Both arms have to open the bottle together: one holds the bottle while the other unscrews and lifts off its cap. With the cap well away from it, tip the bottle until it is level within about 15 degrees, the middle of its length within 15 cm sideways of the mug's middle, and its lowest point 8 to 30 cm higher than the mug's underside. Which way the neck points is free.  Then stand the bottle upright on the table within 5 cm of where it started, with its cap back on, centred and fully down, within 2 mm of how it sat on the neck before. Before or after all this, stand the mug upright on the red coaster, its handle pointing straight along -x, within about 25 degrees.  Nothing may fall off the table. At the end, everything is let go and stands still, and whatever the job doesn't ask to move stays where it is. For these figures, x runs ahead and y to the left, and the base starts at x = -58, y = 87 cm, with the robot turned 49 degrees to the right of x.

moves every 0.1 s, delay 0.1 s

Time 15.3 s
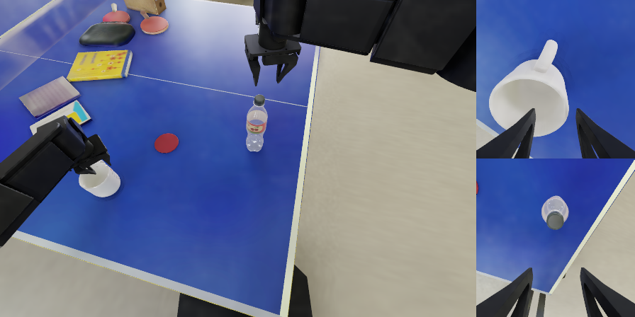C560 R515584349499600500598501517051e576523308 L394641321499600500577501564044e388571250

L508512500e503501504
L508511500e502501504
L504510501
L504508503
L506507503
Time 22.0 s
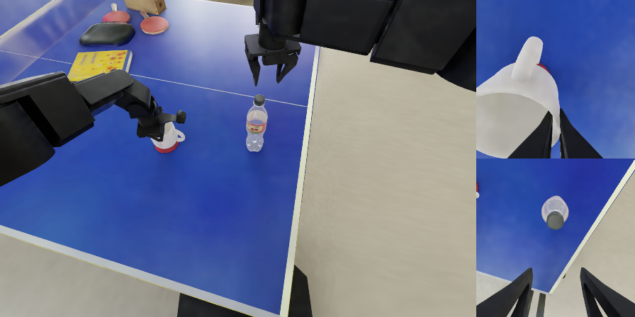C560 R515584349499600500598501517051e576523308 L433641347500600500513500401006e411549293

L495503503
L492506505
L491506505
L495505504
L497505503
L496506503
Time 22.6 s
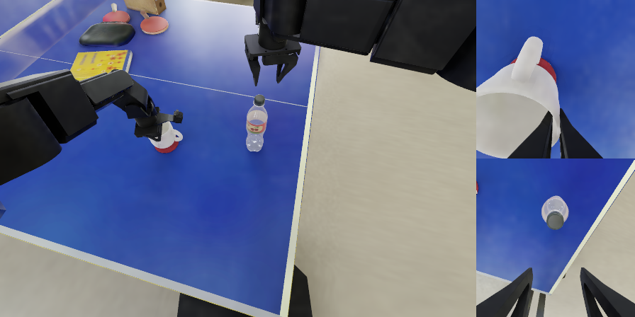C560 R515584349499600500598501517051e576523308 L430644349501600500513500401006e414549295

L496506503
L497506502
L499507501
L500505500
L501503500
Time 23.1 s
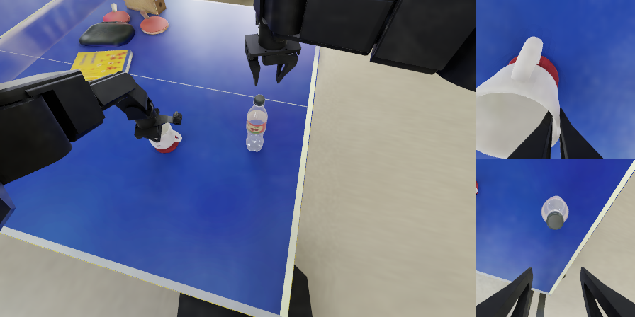C560 R515584349499600500598501517051e576523308 L429646350501600500513500401006e418549296

hold
hold
R500501501 L500501500500501501540
R500502501 L501501500500501501540
R499502502 L501501498500500500540
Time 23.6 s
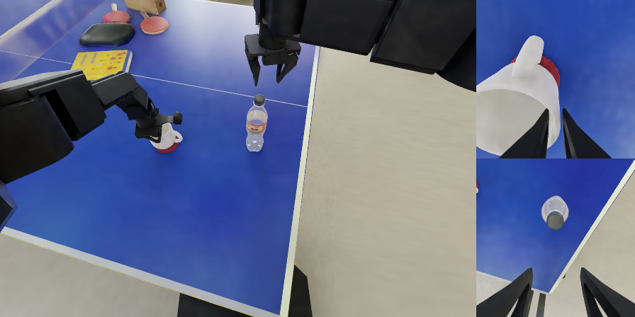C560 R515584349499600500598501517051e576522308 L429646351500600500513500401024e418549297

R499503502e495486502 L501503496499500500540
R500503502e495482502 L501493496499500499540
R505499506502499497500 L500482497500500500535
R502501505 L509473498502500494518
R501506503 L510468498504498489506
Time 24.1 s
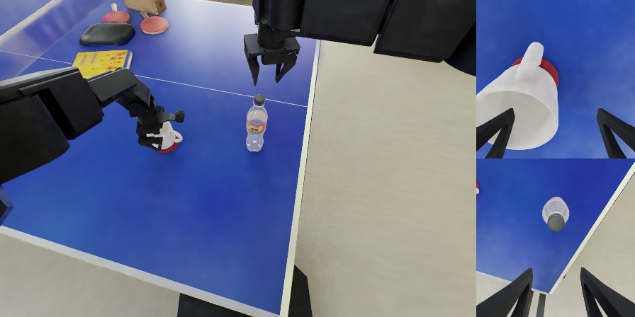C560 R514585350499600500598501518051e574518308 L432642350500600500513500401092e415548295

R500506503e494491501 L515478497506497485500
R500507502e493490501 L522491495507498483500
R503503507502500498500 L526502488505498482500
R501503507 L526504486504498482500
R500505505 L521500490505497483500
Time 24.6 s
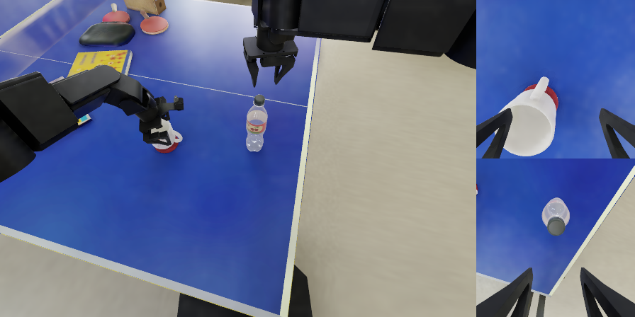C560 R514587351499600500598501518051e572516309 L443635350528595511519505402095e404549288

R499507504e492496501 L520498492505496483500
R499508504e491495501 L520499491505496483500
R503505506 L521500490505497483500
R502502507 L521500489505497484500
R501504505 L520500491505496484500
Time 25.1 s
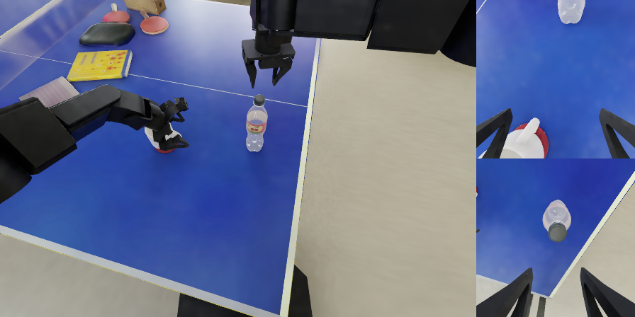C560 R513589353499600499598501518051e570515309 L457634349555580523527508404095e400556281

R500505504 L520500490504497483500
R500506503 L519500490504497484500
R501506503 L521500492505497484500e501523483
R501506503e494497501 L525500491505497483500e504524483
R501506502e494496501 L529500491504496481500
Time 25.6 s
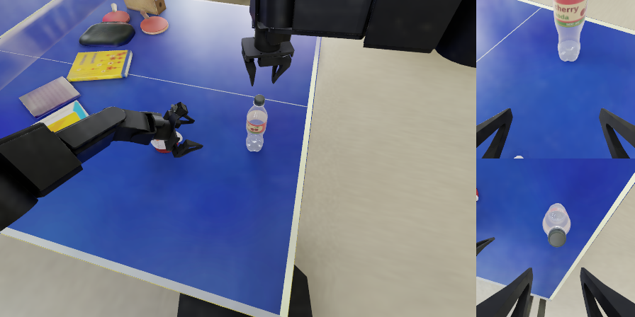C560 R513590354498600500598502518051e568515309 L467632347574557535536509407095e400564275

R502503502 L532499491505498482500
R502499504 L530499492505497483500
R502501503 L527501492504497483500
R501501502 L525503492503497484500
R501502502 L520505495502497488500
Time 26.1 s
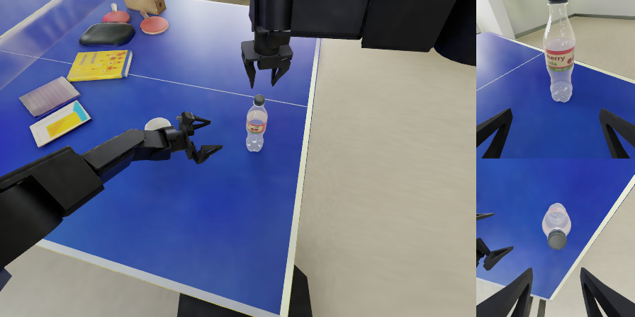C560 R513591355499600499598501518051e567514310 L482629344587525543543506410095e405573271

R501502502 L513506495502497490500
R501502502 L504506497500497495500
R501502501 L504507497499498497500
R501502501 L505503498501498495500
R501502501 L507504497501498494500
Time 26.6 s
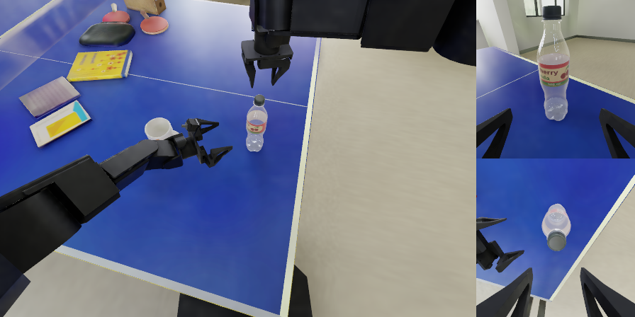C560 R513591355499600500598501518051e567514310 L488629344588511546546503411095e410578270

R500503501e496496500 L508506495500498495500
R500502500e496496500 L506507496500498496500
R501499501 L502505497500499497500
R500498502 L502505498499499498500
R500500502 L502504498499498497500
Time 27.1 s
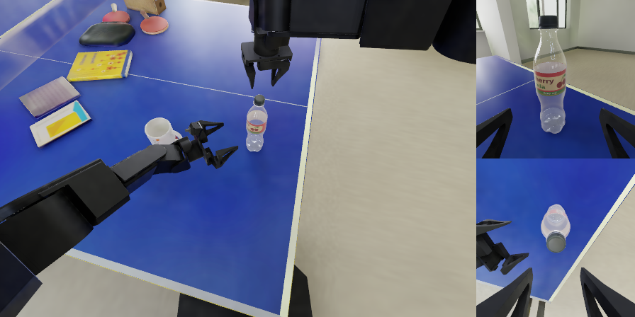C560 R513592355500600500598500518051e566514310 L492628343588502547547502412095e414580270

L502504497
L501505497
L499505497
L498504498
L498504498
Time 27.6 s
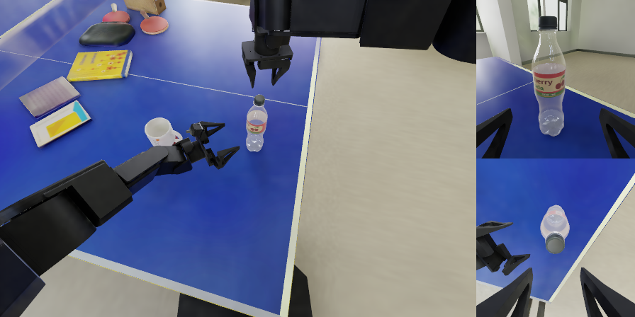C560 R513592356499600500598501517051e566514310 L493629343588500548548501412095e415581270

L498504498
L499503498
L499502499
hold
hold
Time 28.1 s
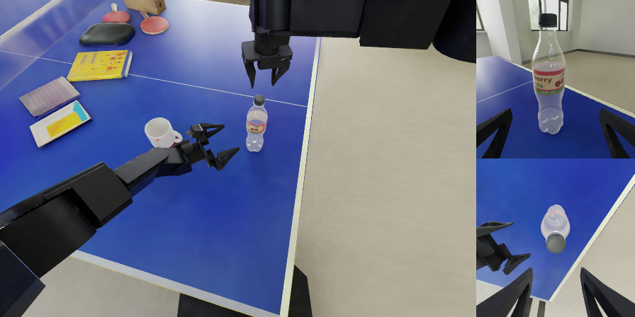C560 R513592356499600500598501518051e566514310 L493629342587500549549500413095e416582270

hold
R500507500 L509500508
R500514500 L518499516
R499521498 L529497524
R500528496 L532491529
R500531494 L530494528502500501500
R502522496 L517499516
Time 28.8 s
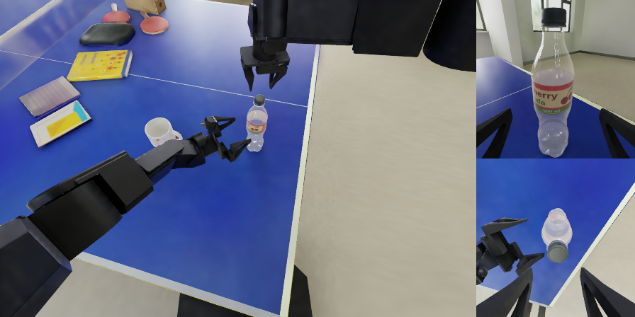C560 R512597357499600501598501518051e564516310 L503629351587499550550499413095e426582276

R502516496 L514502512
R502514497 L513501512
R501516496 L517498514
R500516495 L519494511
R500514496 L513497509
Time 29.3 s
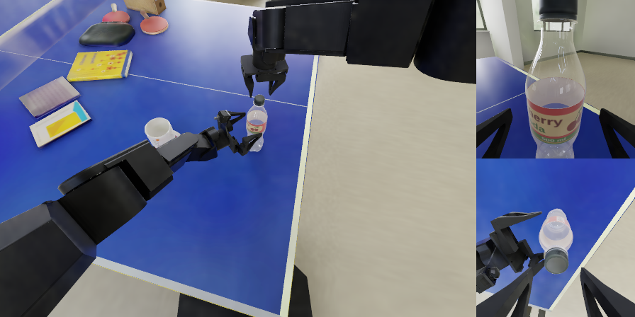C560 R513602357499600501598501517051e563520310 L511629356586499551550499414095e436580282

R501512496 L507499508
R502511496 L505499507
R502512496 L506496507
R502513496 L508496507
R501514495 L509496507
